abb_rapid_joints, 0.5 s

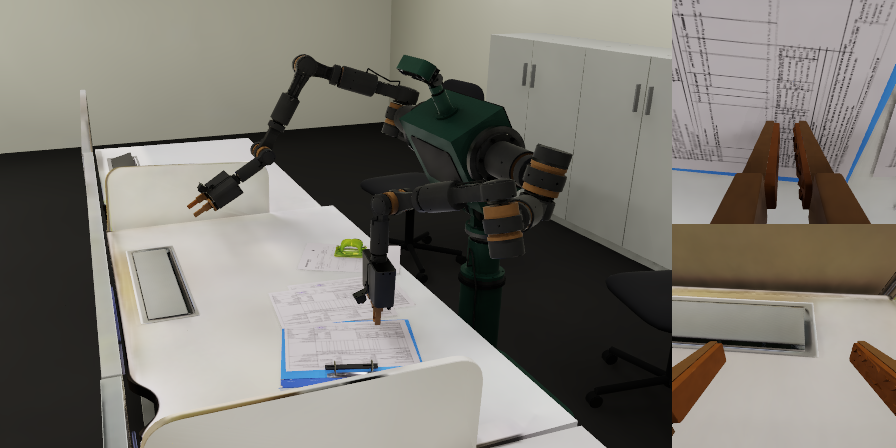R joints 46 79 92 78 -19 -31 5, 706 -352 131, 86 6 -50, 8 -100 1, 72. L joints -44 47 26 -118 -92 72 -63, 401 355 51, 2 1 -100, -17 -99 -1, 7. Camera 988 1673 812, -32 -88 -34, -94 35 0
T_ROB_R: MoveAbsJ [45.9,78.7,91.8,77.9,-19.4,-30.7,4.5], vmax, fine, tool0;
T_ROB_R: g_MoveTo 71.8;
T_ROB_L: MoveAbsJ [-44.2,47.1,26.3,-118.3,-91.9,71.5,-63.1], vmax, fine, tool0;
T_ROB_L: g_MoveTo 7.2;

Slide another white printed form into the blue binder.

T_ROB_R: g_MoveTo 71.6;
T_ROB_L: MoveAbsJ [-43.6,49.1,25.9,-120.6,-91.4,70.9,-68.3], vmax, fine, tool0;
T_ROB_L: g_MoveTo 12.6;
